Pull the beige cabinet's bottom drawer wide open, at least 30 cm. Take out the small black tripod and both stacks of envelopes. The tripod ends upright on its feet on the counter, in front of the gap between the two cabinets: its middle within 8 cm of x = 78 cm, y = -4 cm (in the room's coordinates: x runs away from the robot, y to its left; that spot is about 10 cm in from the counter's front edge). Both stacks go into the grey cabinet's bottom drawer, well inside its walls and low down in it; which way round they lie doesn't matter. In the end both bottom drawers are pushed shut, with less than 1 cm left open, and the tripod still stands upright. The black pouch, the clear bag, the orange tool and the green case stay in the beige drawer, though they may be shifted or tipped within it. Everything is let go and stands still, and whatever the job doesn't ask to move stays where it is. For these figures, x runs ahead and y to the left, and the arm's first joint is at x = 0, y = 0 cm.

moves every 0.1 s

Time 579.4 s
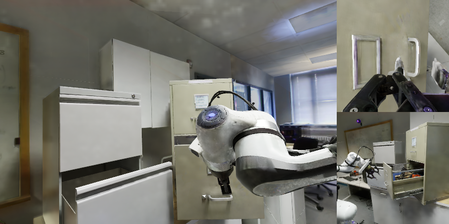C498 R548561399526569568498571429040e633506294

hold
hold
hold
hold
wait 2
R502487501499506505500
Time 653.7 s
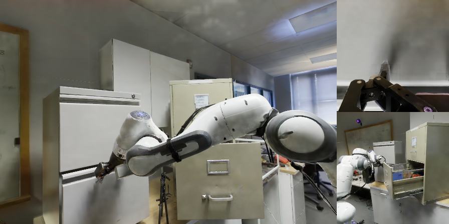C498 R434564427453575546428498431079e573512348

R473500525
R475500523503500499500
R478500520503500499500
R480500518503500499500
R482500516503500498500
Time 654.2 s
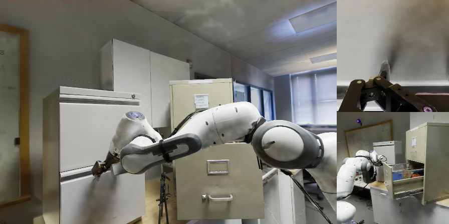C498 R428564434453575546428497431079e567518352

R484500514503500498500
R485500513503500498500
R485500513503500499500
R485500513503500499500
R487500511503500499500
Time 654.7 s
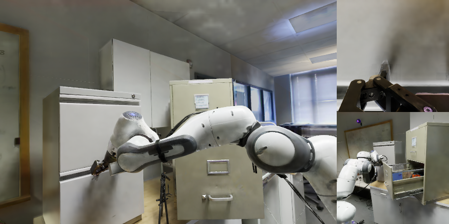C498 R426564436454576546428498431079e564521354

R487500510503500499500
R487500510503500500500
R487500510504499500500
R487499510504499501500
R487499510504499501500
R487499510504499501500
R487499510504499501500
R499493503504503501500
R510486495504506500500
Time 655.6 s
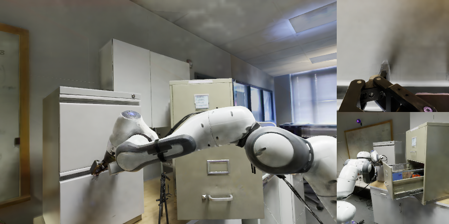C498 R426564436454576546427498431079e563521354

R521480488503509500500
R534476482502513500500
R544478476501515499500
R552481473501517498500
R558485472500518497500
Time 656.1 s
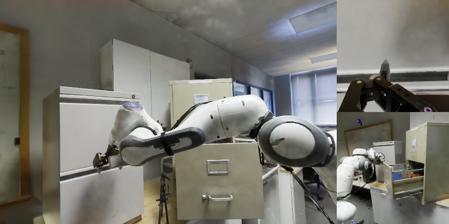C498 R432556432457574551421498438079e568515348

R561487473500519497500
R562488475500519497500
R562489476500520498500
R562489477500520498500
R562489477500520498500
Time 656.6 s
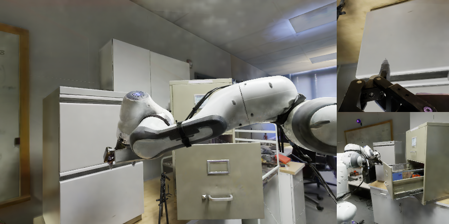C498 R451549423470576558410498456079e580505337

R561488477500519499500
R560487477501519499500
R560487478501519499500
R560488479501519499500
R560488480501519499500
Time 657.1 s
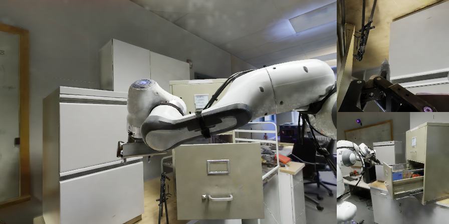C498 R468543416482577562404499473079e590501328

R560488481501518499500
R560489483501517500500
R560489485501516500500
R561490486501515500500
R562492488500514500500
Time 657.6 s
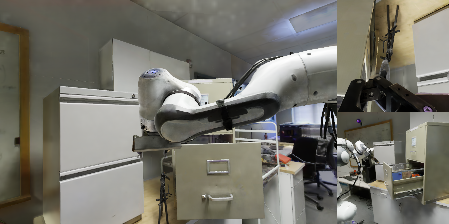C498 R486538411493576564401501489079e600499320

R562494490500513501500
R562495491499512501500
R562497492499511501500
R562499491498510501500
R562500491498509502500
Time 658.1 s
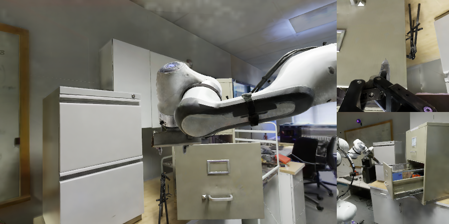C498 R504535411500575566400501499079e610499312

R560501497498507502500
R559503503498505502500
R546504503498503501500
R530505506
R515505509
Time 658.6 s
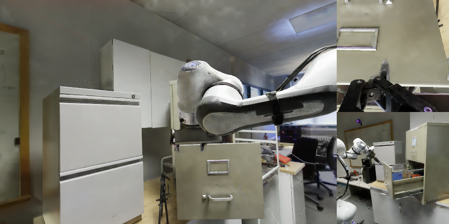C498 R520534413504575566400501504079e619500306

R507505513
R504505516
R503504518
R502504519
R501503520
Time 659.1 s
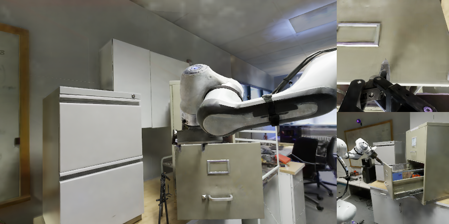C498 R522535418503575566400501504079e618500307

R500501521
R501501533
R502501545
R502501559
R503501569
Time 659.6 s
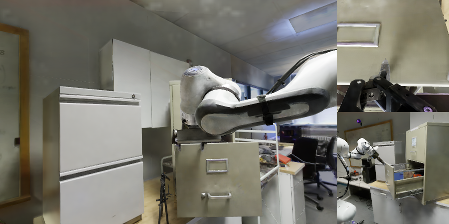C498 R522535423503576565400500504079e616499309

R503501575
R503501564
R503501564
R503501563
R503500565
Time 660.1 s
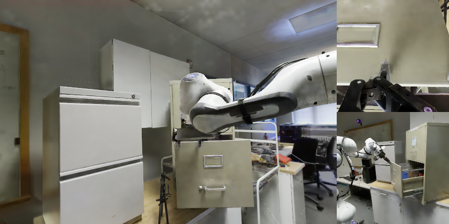C498 R523535440502576565400500504079e609498317

R502500556
R502500559
R502500562
R502500566
R502500558
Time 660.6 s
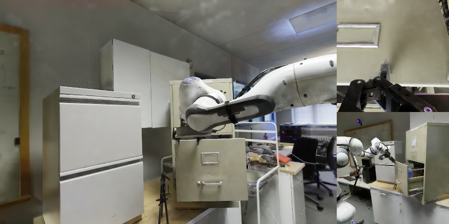C498 R523535455503577564400500504079e603499326

R502500562
R502500564
R502500567
R502500559
R502500562
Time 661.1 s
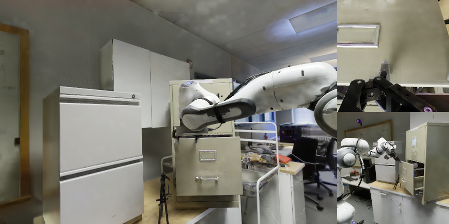C498 R524535470503577564400500504079e597501335

R502500564
R502500567
R502500559
R502500558
R502500554
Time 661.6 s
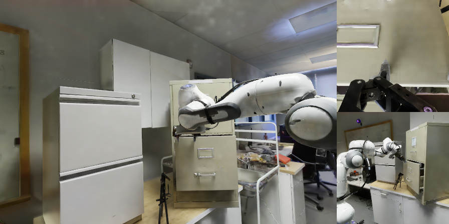C498 R524535485502577564400500504079e590505345

R502500547
R501500543
R501500538
R501500534
R501500530
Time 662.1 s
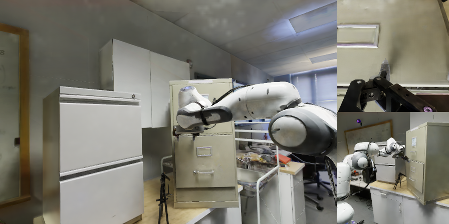C498 R525535495502577564400500504079e587509353

R501500527
R501500523
R501500522
R501500524
R501500526
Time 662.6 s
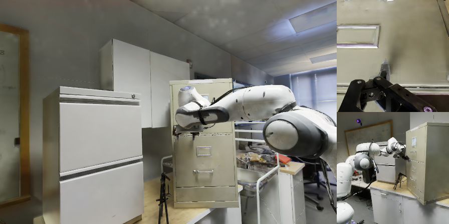C498 R525535496502578563400500504079e585511356

R501500526
R501500526
R501500526503500500500
R501500526504500500500
R501500526504500500500
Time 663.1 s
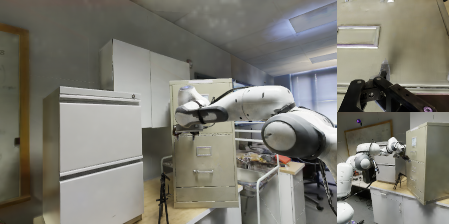C498 R525535496502579562400500504079e585511356

R501500526504500500500
R501500526504500500500
R501500526504500500500
R500498512504500500500
R500496497504500500500
R499494482504500500500
R499494481504500500500
R501491468
R502487457
R503486452501503500500
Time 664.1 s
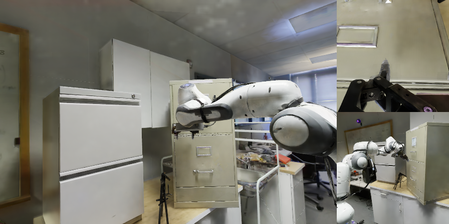C498 R523531491501577564400500501079e587508351

R504489458500503500500
R505475459500504500500
R506461461499504499500
R506467469499504499500
R505478479499504499500
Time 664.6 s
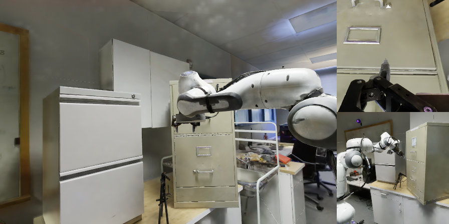C498 R523520479500576565400499501079e591504343

R505492489499504499500
R504500495499504499500
R503502496499503499500
R503502497499503499500
R502501497500503499500
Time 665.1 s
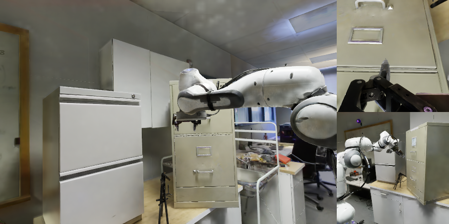C498 R524519477501577564400500502079e592503342

R501500498
hold
hold
hold
hold
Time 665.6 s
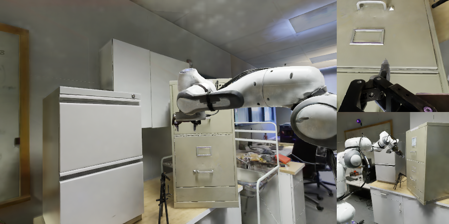C498 R524519477503576564400500504079e591503342

hold
hold
hold
hold
hold
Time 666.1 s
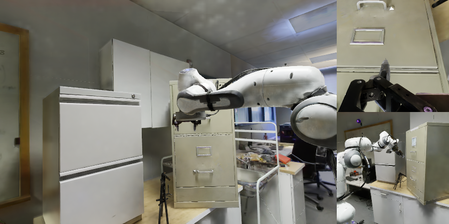C498 R524519477503576564400500504079e591503342

hold
hold
hold
hold
hold
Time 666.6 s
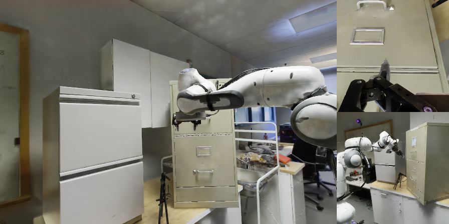C498 R524519477503576564400500504079e591503342

hold
hold
hold
hold
hold
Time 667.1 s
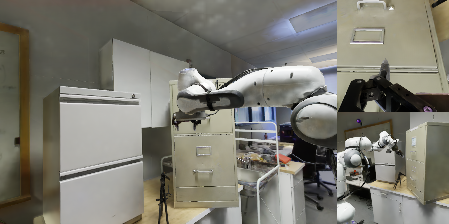C498 R524519477503576564400500504079e591503342

done
